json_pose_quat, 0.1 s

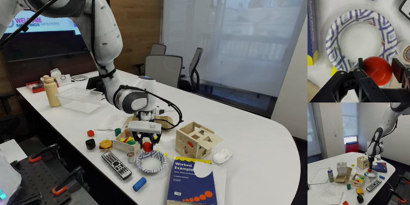R 520 -154 107, -4 -2 -100, -49 87 1, 49. Camera 34 -595 659, 70 57 -43, 63 -78 -1
{"arm": {"position": [0.520, -0.154, 0.107], "rotation": [0.022, 0.256, -0.966, 0.002], "gripper": 0.049}}

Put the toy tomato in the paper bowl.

{"arm": {"position": [0.524, -0.188, 0.096], "rotation": [0.002, 0.192, -0.981, 0.001], "gripper": 0.009}}
